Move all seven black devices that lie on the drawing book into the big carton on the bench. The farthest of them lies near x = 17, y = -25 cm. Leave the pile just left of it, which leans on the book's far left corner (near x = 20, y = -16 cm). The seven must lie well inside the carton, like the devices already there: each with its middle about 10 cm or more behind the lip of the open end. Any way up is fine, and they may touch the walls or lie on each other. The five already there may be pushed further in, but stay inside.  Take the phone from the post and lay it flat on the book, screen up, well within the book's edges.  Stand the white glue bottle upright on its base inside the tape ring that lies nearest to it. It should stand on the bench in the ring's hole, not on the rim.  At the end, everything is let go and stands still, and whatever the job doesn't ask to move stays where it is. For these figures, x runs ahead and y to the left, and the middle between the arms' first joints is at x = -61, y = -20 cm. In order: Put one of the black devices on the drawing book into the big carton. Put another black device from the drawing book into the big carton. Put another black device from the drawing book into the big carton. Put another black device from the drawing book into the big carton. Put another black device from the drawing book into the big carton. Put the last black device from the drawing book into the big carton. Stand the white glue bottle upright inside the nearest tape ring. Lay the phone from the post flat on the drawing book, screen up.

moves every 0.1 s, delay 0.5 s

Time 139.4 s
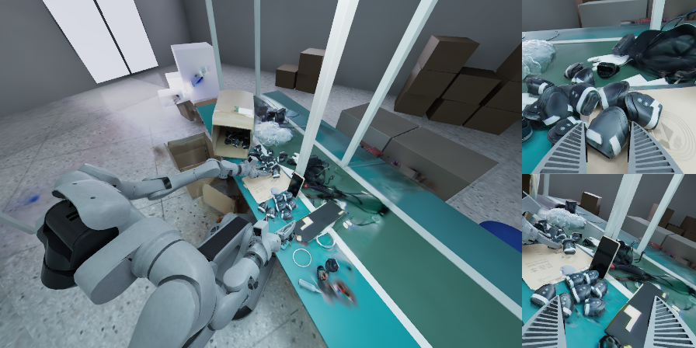C547 R524670344546539580588468465119e424627216 L513705455570554548552508415059e375646382

L487495504500496500500
L487495503499496500500
L488496503499497500500
L489499503500497500500
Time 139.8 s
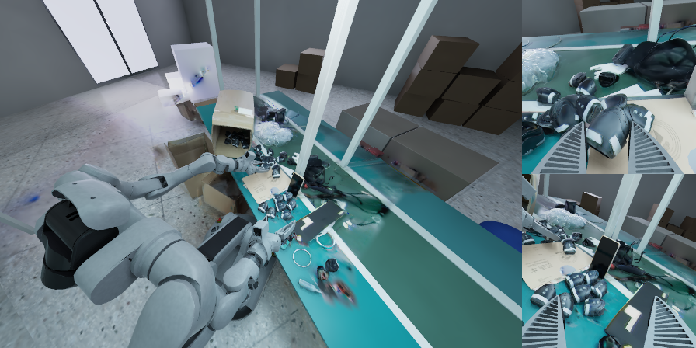C547 R524670344546539580588468465119e424627216 L510693453569553548553508415059e372646382

L487501505500496501500
L485502505499496501500
L486501504499496500500
L486501504500496500500
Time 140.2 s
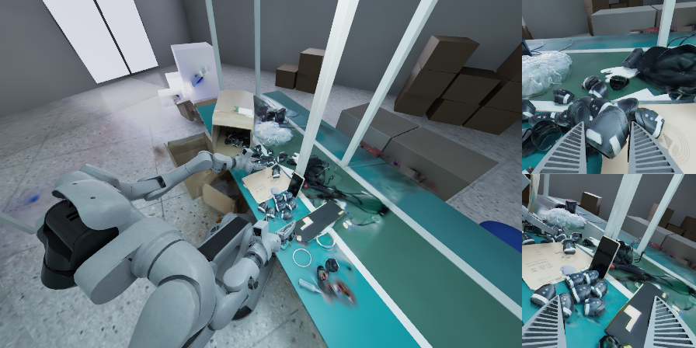C547 R524670344546539580588468465119e424627216 L505689456567553553557509419059e370647381

L486502504500496500500
L486502504499496500500
L486502504499496500500
L491502502
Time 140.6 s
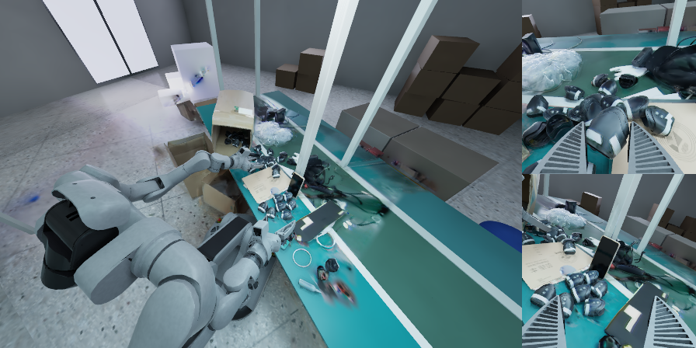C547 R524670344546539580588468465119e424627216 L500689458563553556562510422059e368648379

L491502502500497500500
L487501504500496500500
L486502504500496500500
L486503504499496500500
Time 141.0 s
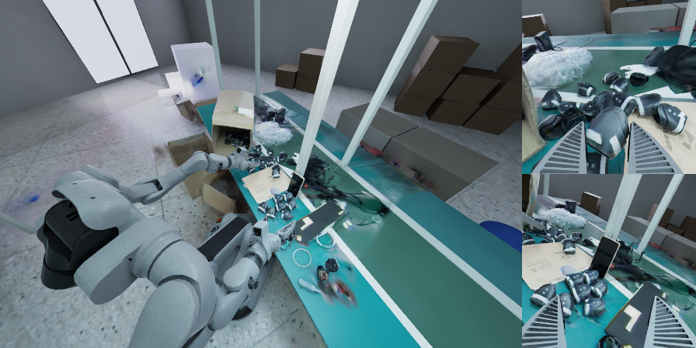C547 R524670344546539580588468465119e424627216 L494689461560553560566510426059e366650377

L486502505499496500500
L487502504500496500500
L487502504500496500500
L486501505500496500500
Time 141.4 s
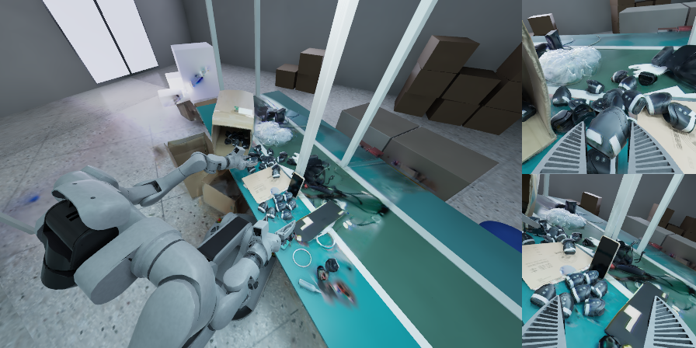C547 R524670344546539580588468465119e424627216 L490689463557552563570510429059e365651375

L490500504500497500500
L490501503499497500500
L488501504499496500500
L487502504500496500500
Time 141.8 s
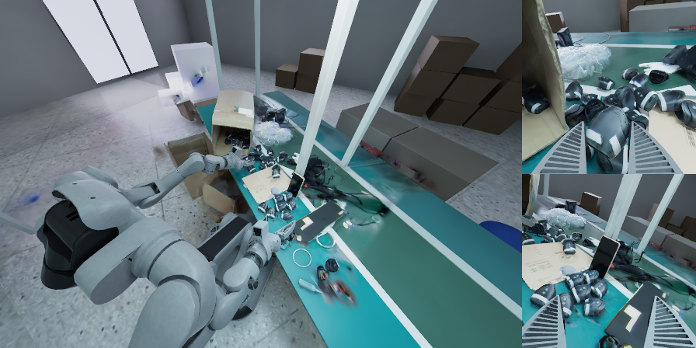C547 R524670344546539580588468465119e424627216 L484690465553553567574511433059e363652373

L487503504500496500500
L486501505500495500500
L486499506500495499500
L486500505500496499500
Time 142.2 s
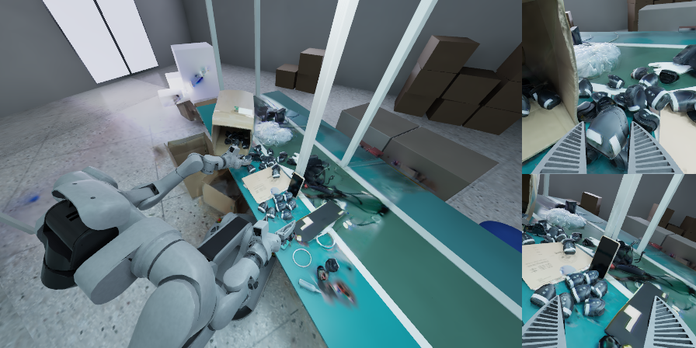C547 R524670344546539580588468465119e424627216 L479689467549552569577511437059e363653372

L486501505500496500500
L490501504
L490500504500497500500
L487500506500496500500e501504494
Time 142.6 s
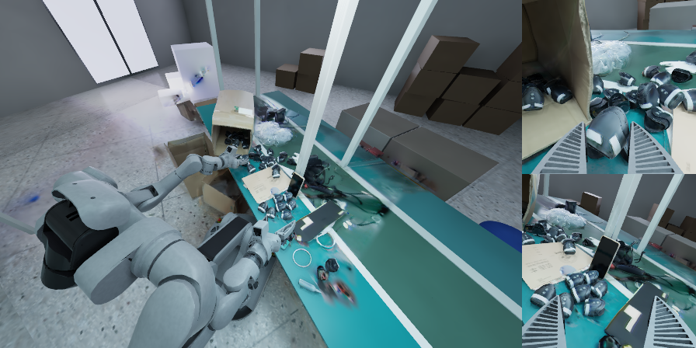C547 R524670344546539580588468465119e424627216 L474690469545552572581511442059e362655370

L486501506500496500500
L487502504500496500500
L486501505500495500500
L485500506500495500500
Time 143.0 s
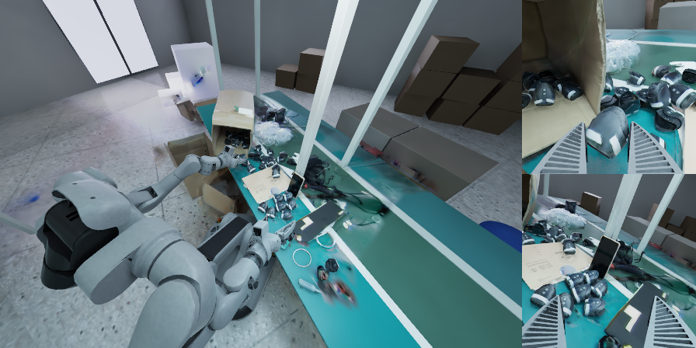C547 R524670344546539580588468465119e424627216 L469690471542552575583511446059e361656368

L486500506500496500500
L485501506500496500500
L489501505501497500500
L490501506501497500500
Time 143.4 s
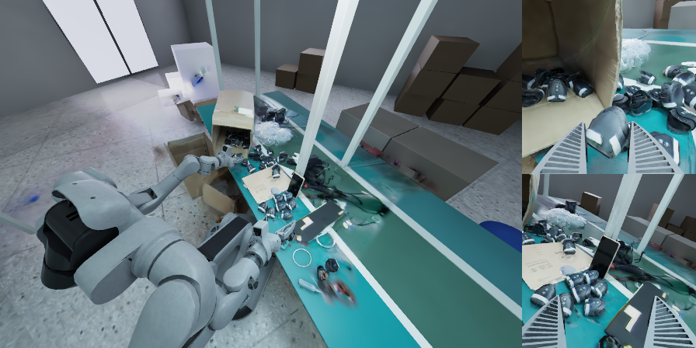C547 R524670344546539580588468465119e424627216 L464690474537552577586511451059e361657366

L488501508500496500500
L485501509500495500500
L486501509500495500500
L486501509500495500500
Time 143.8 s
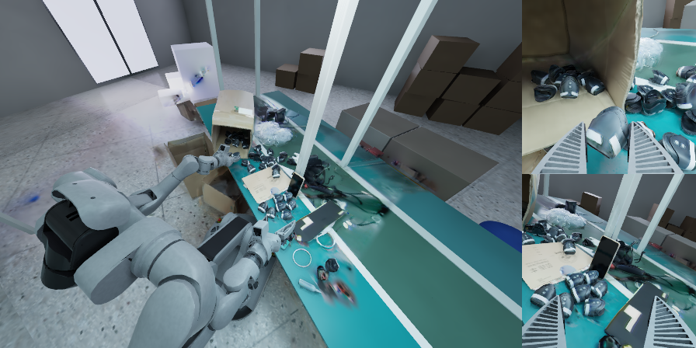C547 R524670344546539580588468465119e424627216 L459690476533552579589511456059e361658365

L487501509501495500500
L487500510501495500500
L486501509500495500500
L490500507500497500500
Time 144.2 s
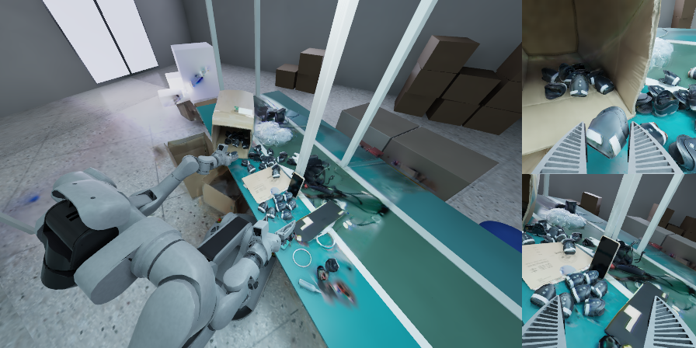C547 R524670344546539580588468465119e424627216 L454691479529551581591511460059e361658364

L493500509501497500500
L491500512501496500500
L491501513500496500500
L491500514500496500500
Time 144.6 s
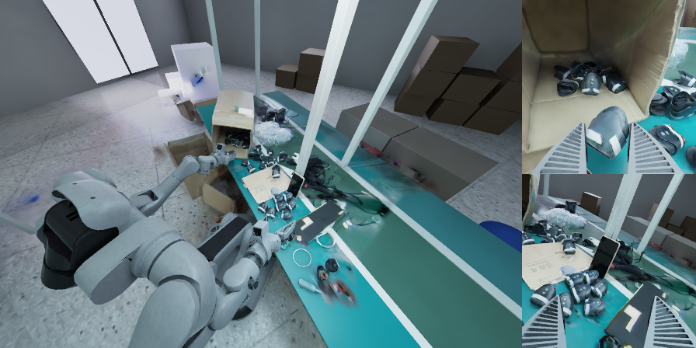C547 R524670344546539580588468465119e424627216 L449692482523551583593512466059e362659364

L490500515501495500500
L490500514501495500500e510501501
L493500510500497500500
L498502510500498500500
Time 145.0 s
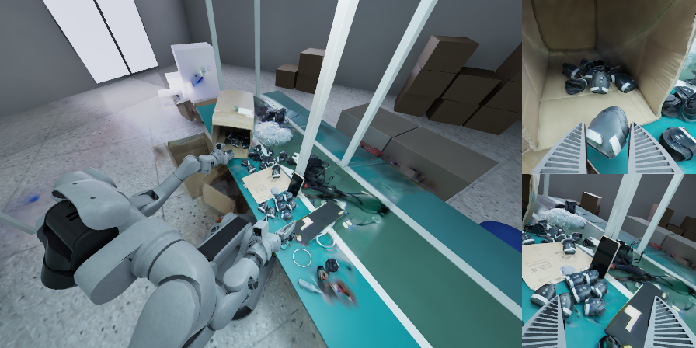C547 R524670344546539580588468465119e424627216 L446693485519551584595512471059e363659364

L497503513500497500500
L497502515500497500500
L497501515501497500500
L497501516501497500500
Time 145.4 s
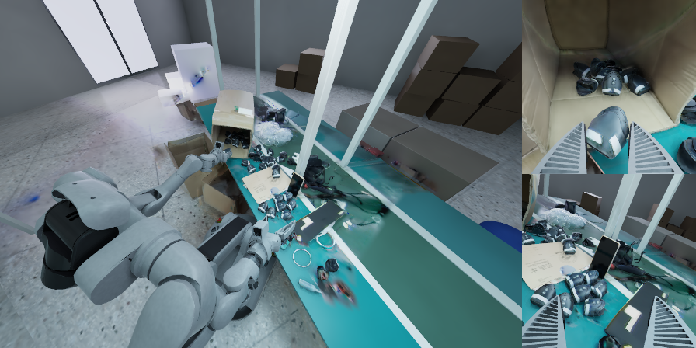C547 R524670344546539580588468465119e424627216 L442694490514551585596513477059e366658365

L498501515500497500500
L498501515500497500500e513497506
L498501516501497500500e513497506
L500501510
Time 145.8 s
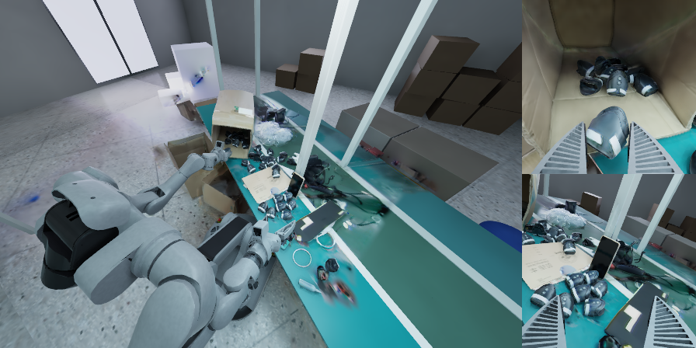C547 R524670344546539580588468465119e424627216 L440696495510551585597514480059e368657367

L499499511500498500500
L499499514
L499498517
L499498517501499500500
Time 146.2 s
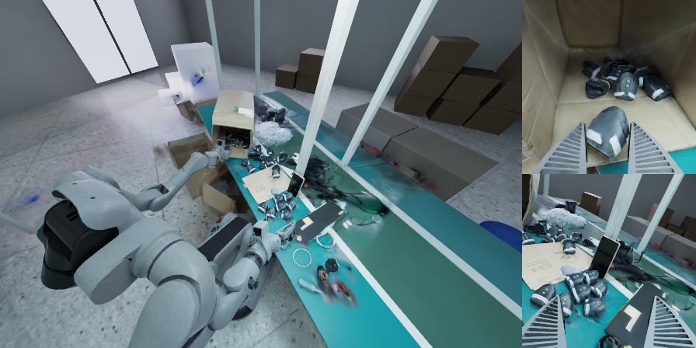C547 R524670344546539580588468465119e424627216 L438697501506551586598515484059e372656370

L498498517501498500500
L499498516
L499498516
L499498517501498500500
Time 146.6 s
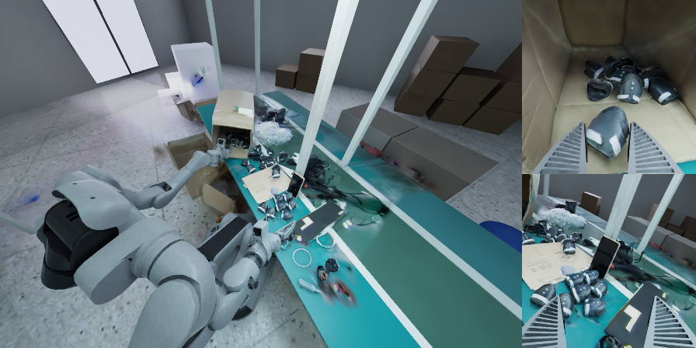C547 R524670344546539580588468465119e424627216 L438699505504552586598515486059e375654373

L498497513
L501497512
L500497514
L500496516
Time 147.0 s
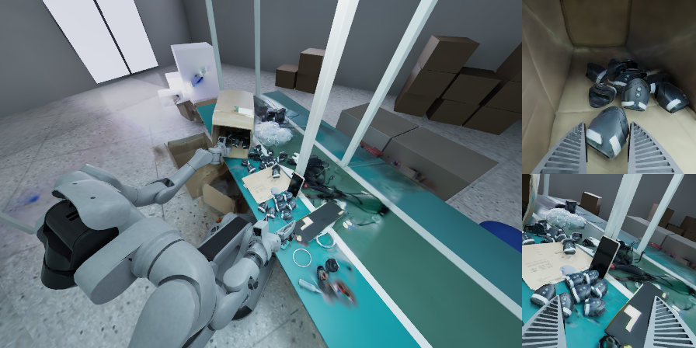C547 R524670344546539580588468465119e424627216 L437699511503551586598515488059e377651376

L499496516
L499496514
L499496513
L499496512
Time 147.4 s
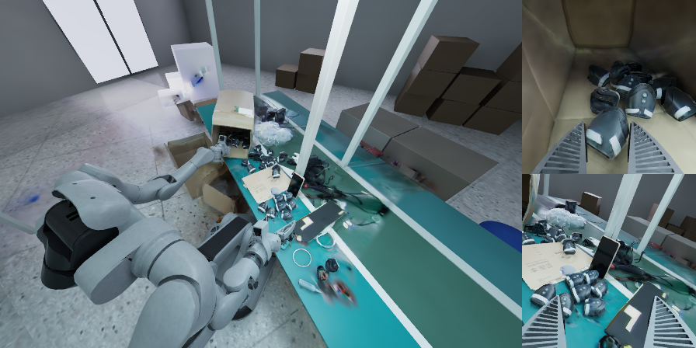C547 R524670344546539580588468465119e424627216 L437700516501551586598515490059e379649380

L499496511
L499496510
L499496509
L499497508
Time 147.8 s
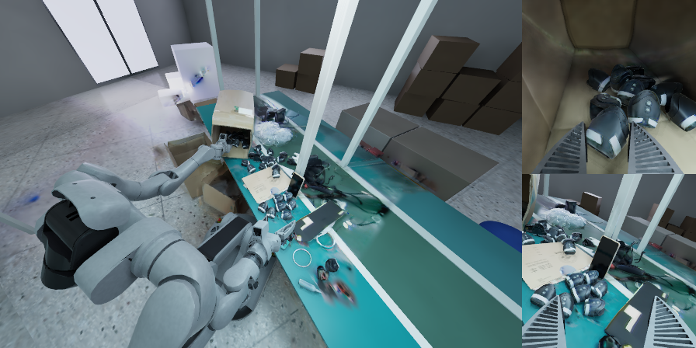C547 R524670344546539580588468465119e424627216 L437700521501551586598515490059e381645383

L499497508
L499497507
L499497506
L499497506
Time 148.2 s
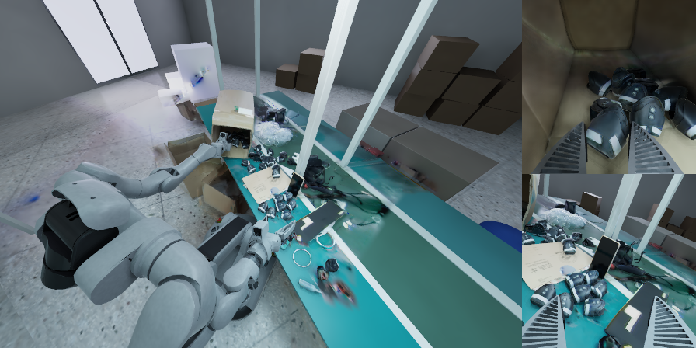C547 R524670344546539580588468465119e424627216 L437699524501551586598515490059e382642386

L499497506
L499496507
L499497507
L499497507
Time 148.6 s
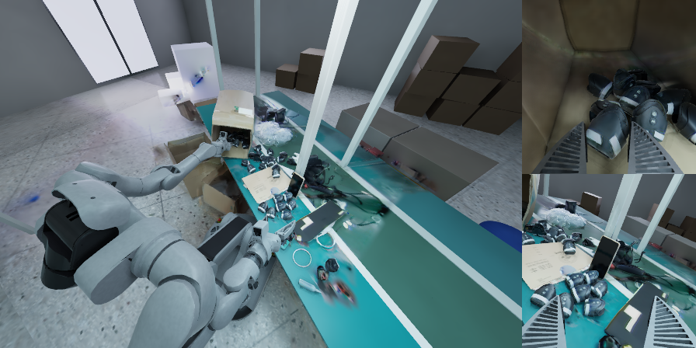C547 R524670344546539580588468465119e424627216 L437699526501551586598515490059e383640387

L499497507
L500496507
L500496507
L500497505
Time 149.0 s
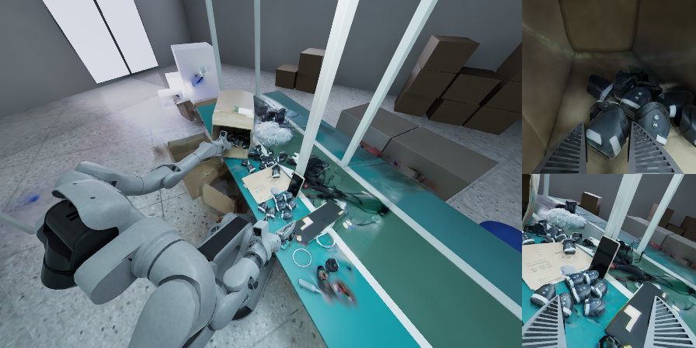C547 R524670344546539580588468465119e424627216 L436699528501551586598515490059e384639388

L501497503
L501498502
L501498501
L501498501
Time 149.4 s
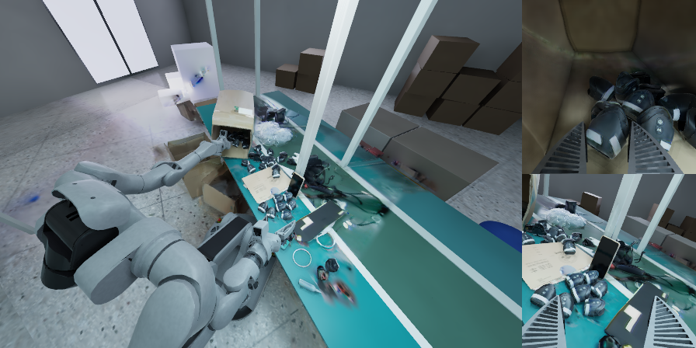C547 R524670344546539580588468465119e424627216 L436699530501551586598515490059e385637390

L501498501
hold
hold
hold
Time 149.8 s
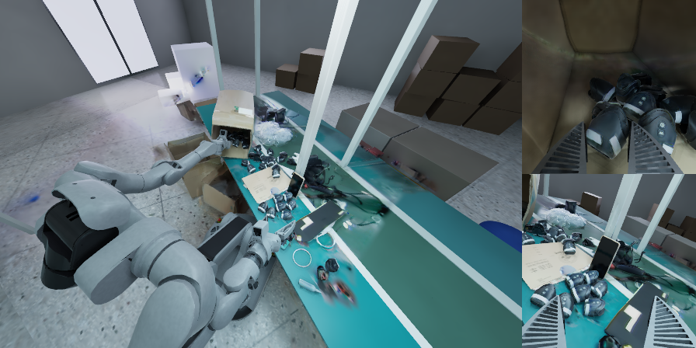C547 R524670344546539580588468465119e424627216 L436699531501551586598515490059e385636390

hold
hold
hold
L500500500500500500517
L500500500500500500517
L500500500500500500511
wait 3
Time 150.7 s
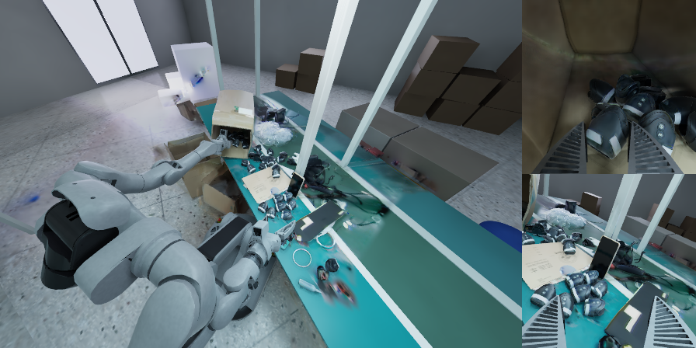C547 R524670344546539580588468465119e424627216 L436698531501550586598515490062e385636391

hold
L500498494
L500495489
L498498485
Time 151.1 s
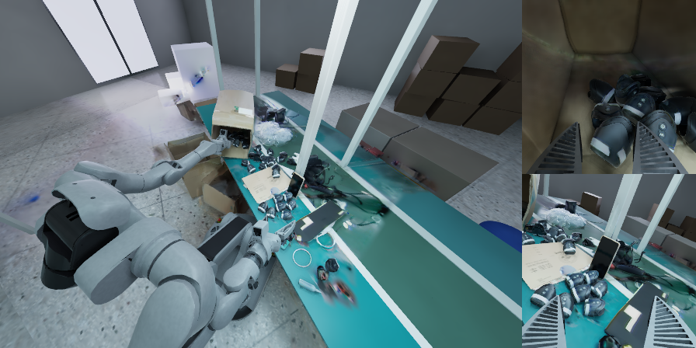C547 R524670344546539580588468465119e424627216 L436698531501550586598515490074e385636390

L498500484
L498500484
L498500484
L498500484
L498500484498501500500
L499501488
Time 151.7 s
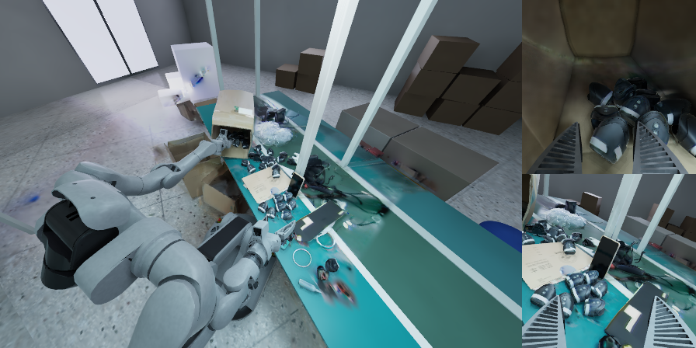C547 R524670344546539580588468465119e424627216 L437695528501549587598515490075e383640388

L498501488
L499501486
L501502484499501500500
L502502483499502500500
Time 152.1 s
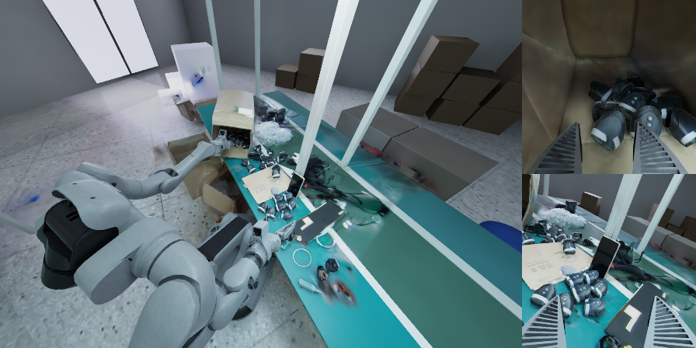C547 R524670344546539580588468465119e424627216 L438693522502550587598515489075e381644384

L500502483
L499502484499501500500
L500502484
L500501483499502500500
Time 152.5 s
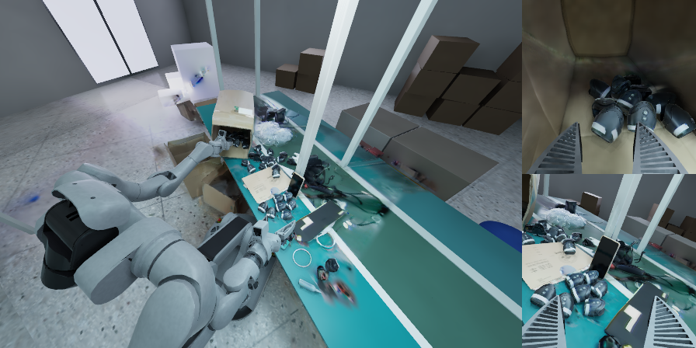C547 R524670344546539580588468465119e424627216 L438691518503550587598515488075e379647381

L500502487
L499503488
L500503486499502500500
L502503484
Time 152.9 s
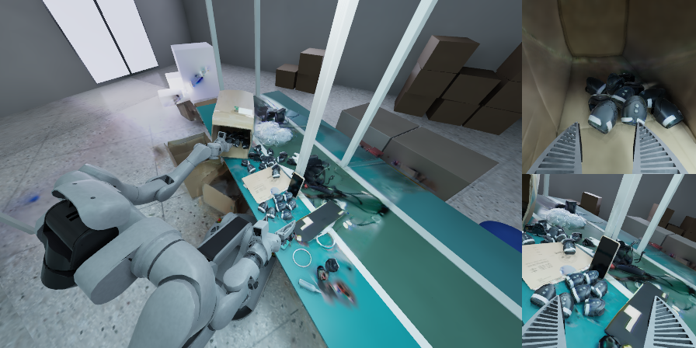C547 R524670344546539580588468465119e424627216 L439690512505550587598515486075e376650378

L501503484499502500500
L502503483499503500500
L502503483
L501503484499502500500
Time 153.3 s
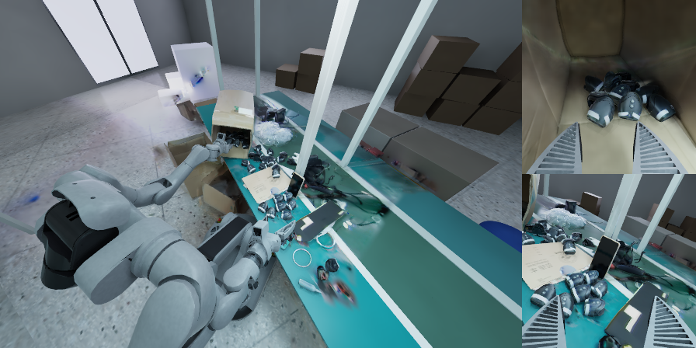C547 R524670344546539580588468465119e424627216 L440689507507550586598515484075e374653375

L502503483499503500500
L501504487
L502504488
L505503487499502500500
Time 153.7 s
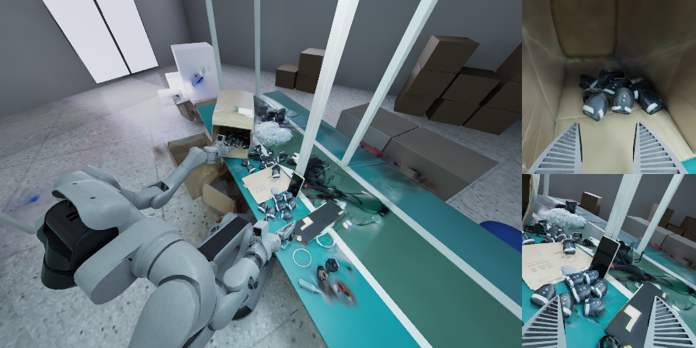C547 R524670344546539580588468465119e424627216 L441689501510550586597515480075e372655372

L507503484499503500500
L506504484
L506504484499502500500
L507503484499503500500
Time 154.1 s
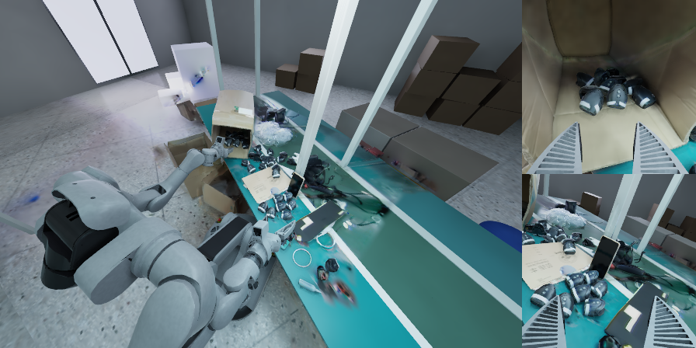C547 R524670344546539580588468465119e424627216 L442688496512550586596515478075e370657369

L507503484499503500500
L506504484
L504504488
L506504489499502500500
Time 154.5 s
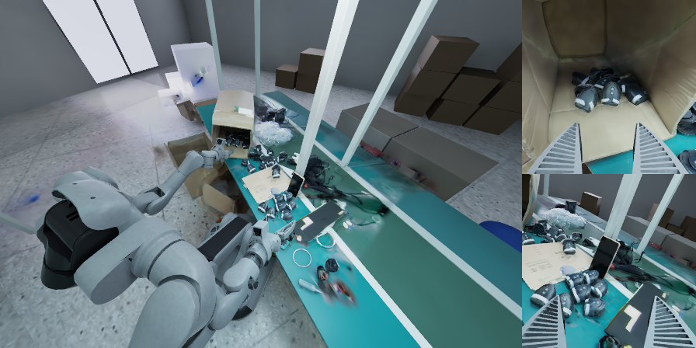C547 R524670344546539580588468465119e424627216 L445688491515550586596515475075e369658366

L509503488
L510504487
L510503487499501499500
L509503487499502499500
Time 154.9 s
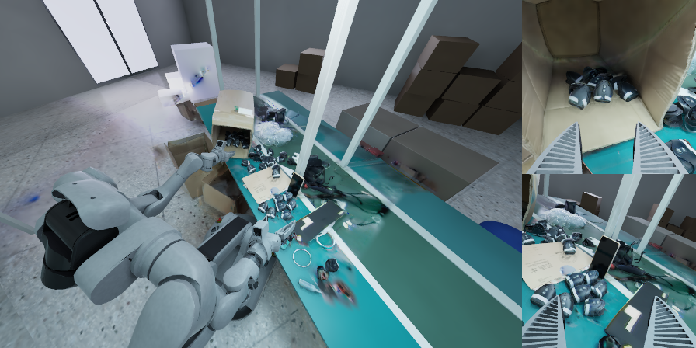C547 R524670344546539580588468465119e424627216 L447688486517550585595514472075e368659364

L509503487
L510503487e506505492
L510502488499502500500
L507502491
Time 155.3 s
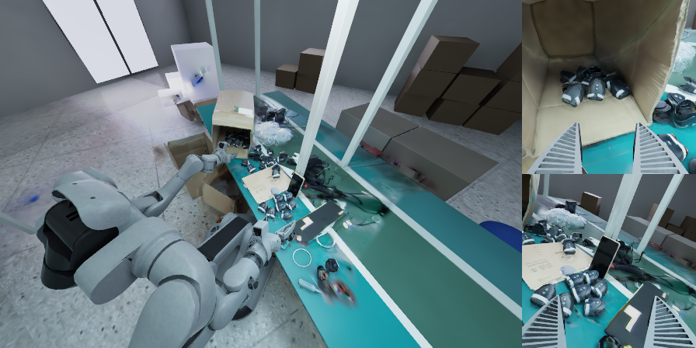C547 R524670344546539580588468465119e424627216 L451688482519550585594514470075e369660362

L507503492
L510504490
L511503490500500500500
L511503491
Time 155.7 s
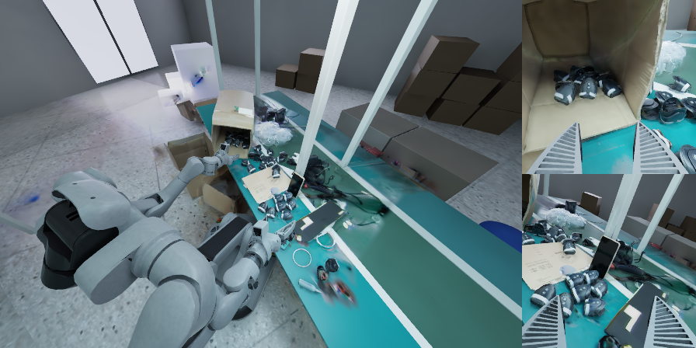C547 R524670344546539580588468465119e424627216 L455688478521550584594513468075e370661360

L510502492500500499500
L510502492e509504491
L510502492500501499500e510504490
L514504489
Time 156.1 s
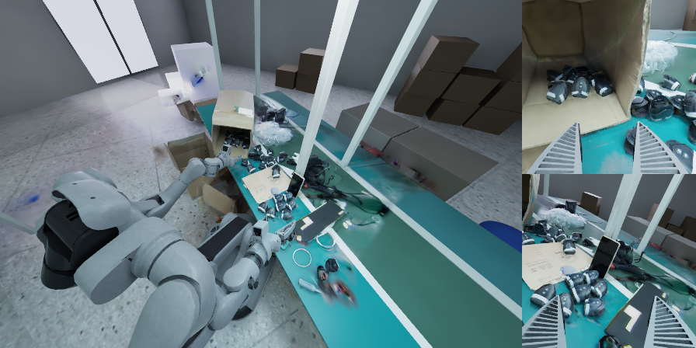C547 R524670344546539580588468465119e424627216 L460688474523550584593513467075e372662359

L509504492
L508503493
L509502493
L511501492499500499500
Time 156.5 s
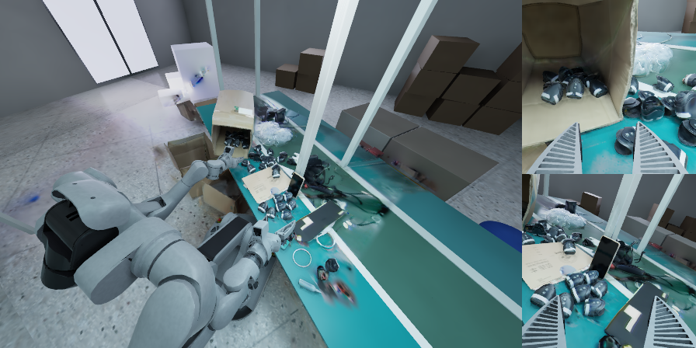C547 R524670344546539580588468465119e424627216 L464688472524549584593512467075e375663357

L511500493
L512500493500501499500
L512500493
L511500493e510502491
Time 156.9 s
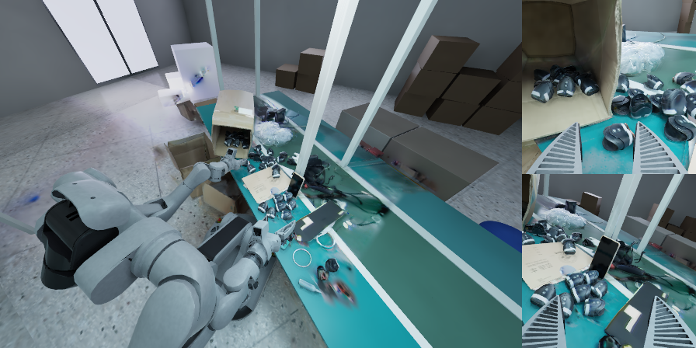C547 R524670344546539580588468465119e424627216 L469689468525549583593511465075e378664355

L511500492e511502490
L510503492499501499500
L508504493
L510503492
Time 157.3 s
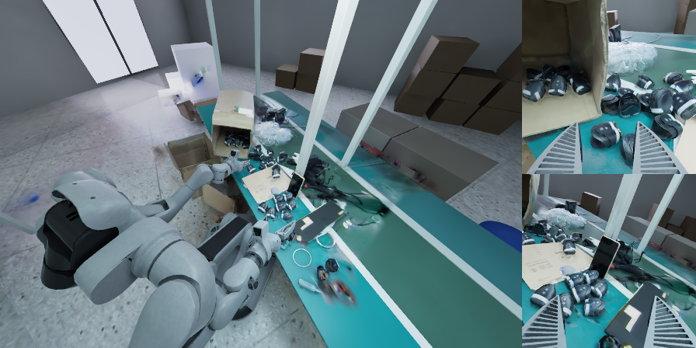C547 R524670344546539580588468465119e424627216 L474689465527550583593510464075e381664354

L512502491500501499500
L511501493
L510502493e509501491
L511502492e511501491
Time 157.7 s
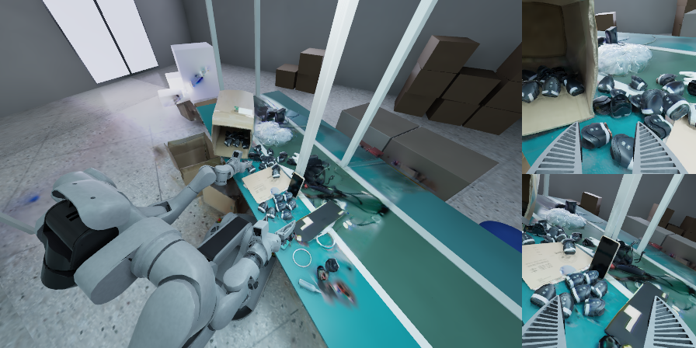C547 R524670344546539580588468465119e424627216 L478689463528549583593509463075e384664352

L514503489499501498500
L512502491
L507503494
L507502494
